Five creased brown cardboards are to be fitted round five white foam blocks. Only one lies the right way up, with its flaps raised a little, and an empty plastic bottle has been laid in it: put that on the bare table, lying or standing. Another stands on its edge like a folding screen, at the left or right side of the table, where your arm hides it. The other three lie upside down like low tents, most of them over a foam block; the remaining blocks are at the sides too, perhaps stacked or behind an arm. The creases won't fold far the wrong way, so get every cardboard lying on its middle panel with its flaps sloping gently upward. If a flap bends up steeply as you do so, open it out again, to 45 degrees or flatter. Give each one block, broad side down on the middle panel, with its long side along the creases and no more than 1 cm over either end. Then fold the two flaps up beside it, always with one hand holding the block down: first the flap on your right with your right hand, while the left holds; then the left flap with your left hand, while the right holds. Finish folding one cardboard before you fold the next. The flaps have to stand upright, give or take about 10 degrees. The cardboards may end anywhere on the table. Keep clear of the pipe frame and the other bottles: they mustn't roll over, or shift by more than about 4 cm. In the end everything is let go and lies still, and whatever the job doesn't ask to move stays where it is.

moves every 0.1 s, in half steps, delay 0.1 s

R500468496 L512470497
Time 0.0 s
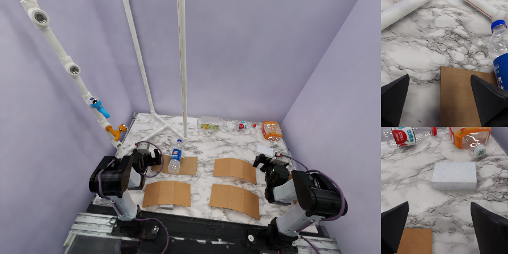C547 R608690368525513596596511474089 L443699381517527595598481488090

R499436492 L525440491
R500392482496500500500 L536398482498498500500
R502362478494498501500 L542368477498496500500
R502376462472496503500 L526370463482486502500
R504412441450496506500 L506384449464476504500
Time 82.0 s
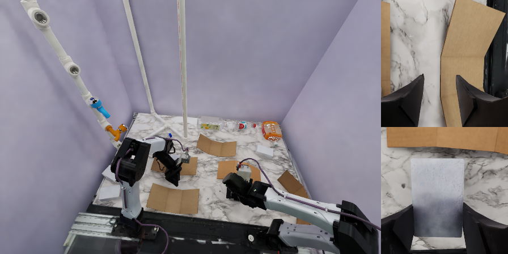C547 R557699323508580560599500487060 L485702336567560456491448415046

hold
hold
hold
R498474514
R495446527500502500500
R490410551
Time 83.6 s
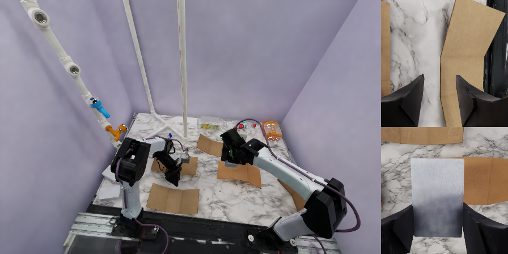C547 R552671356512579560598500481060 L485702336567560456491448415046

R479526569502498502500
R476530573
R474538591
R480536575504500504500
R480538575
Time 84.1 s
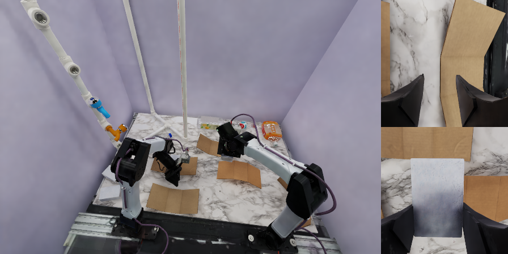C547 R550677368513580558598498480060 L485702336567560456491448415046

R478534577504500504500
R472538596506502503500
R478536575504502504500
R482540572
R484532570
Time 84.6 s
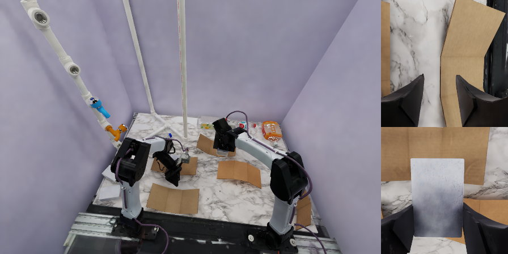C547 R547684380514580558598498478060 L485702336567560456491448415046

R481524581506500503500
R482528572
R487526548
R488520540502500502500
R490514537
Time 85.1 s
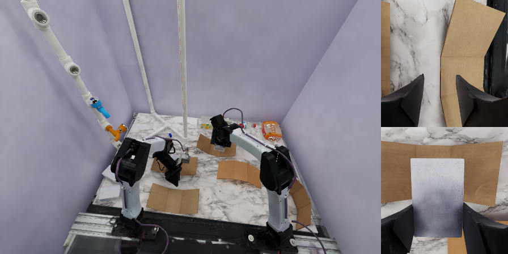C547 R545687391514580558597499478060 L485702336567560456491448415046

R491512541
R494518533
R497522525
R498524518
R496524519
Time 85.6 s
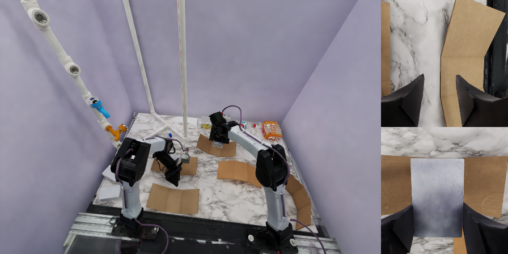C547 R543686397514578561597501477060 L485702336567560456491448415046

R496522519
R498522514
R501522508
R502522504
R502520502
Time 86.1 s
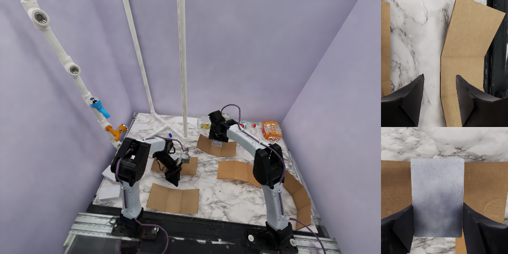C547 R543687399514578561597501477060 L485702336567560456491448415046

R500520502
R500520502
R500520504
R500514504
R498506504
R498496502
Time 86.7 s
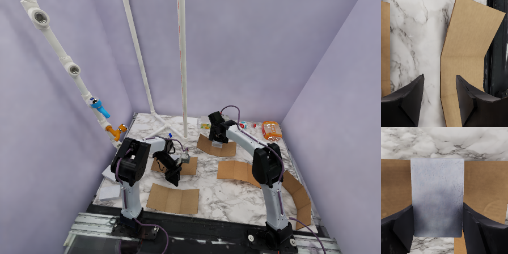C547 R543690399514580558597499477060 L485702336567560456491448415046

R496492502
R496492502
R496492502
R496494502
R496494502
R498494502
R498494502
R498494502
R498494502
R500496500
